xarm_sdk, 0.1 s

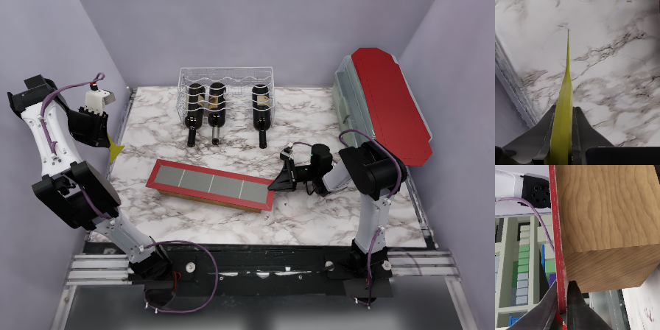R 247 -43 68, -7 99 -9, -2 -9 -100, 5. L 339 471 208, 43 -23 -87, -40 -91 4, 7. Camera -110 43 852, 49 -1 -87, -1 -100 0
right.set_servo_cartesian([247.3, -43.4, 67.6, -95.1, 1.5, 4.0])
right.set_gripper_position(45)
left.set_servo_cartesian([339.3, 471.0, 207.9, 177.1, -28.9, -22.3])
left.set_gripper_position(71)

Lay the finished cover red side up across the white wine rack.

right.set_gripper_position(0)
left.set_servo_cartesian([330.7, 471.8, 227.9, 179.4, -29.8, -23.6])
left.set_gripper_position(0)
